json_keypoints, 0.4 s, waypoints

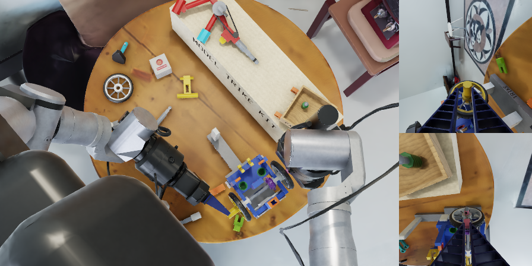R 387 -94 166, 3 0 -100, -11 -99 0, 10. L 216 -63 122, 13 -92 -36, 4 37 -93, 23. Camera 166 -33 1312, 11 12 -99, 74 -67 0
{"right": {"points": [382.7, -94.2, 285.6, 388.4, -79.6, 165.7, 385.1, -109.2, 165.6]}, "left": {"points": [200.5, 47.6, 165.2, 216.6, -55.3, 101.8, 214.9, -71.3, 142.1]}}

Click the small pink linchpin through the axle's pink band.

{"right": {"points": [382.6, -94.5, 285.6, 387.7, -84.7, 165.6, 385.5, -104.6, 165.6]}, "left": {"points": [206.1, 36.5, 155.5, 221.8, -67.0, 92.8, 220.3, -82.8, 133.8]}}
